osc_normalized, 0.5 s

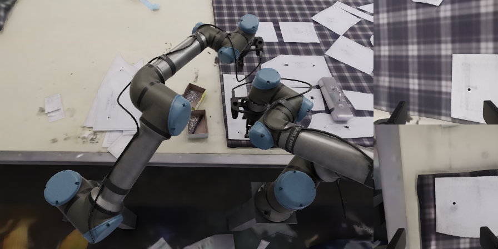R 284 -276 102, -1 0 -100, 100 -2 -1, 87. L 674 -284 99, 29 -10 -95, -96 -1 -29, 88. Camera -180 -17 925, 50 0 -86, 1 -100 1

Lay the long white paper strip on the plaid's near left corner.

[-0.002, -0.002, -0.010, 0.000, 0.000, 0.000, -1.00, -0.001, -0.005, 0.000, -0.003, 0.006, 0.001, -0.99]
